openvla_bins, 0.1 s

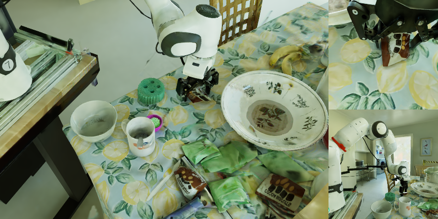R 115 -47 1001, 0 64 77, -92 29 -24, 84. Camera 749, 0 -63 -77

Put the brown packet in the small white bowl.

128 128 128 128 128 128 225
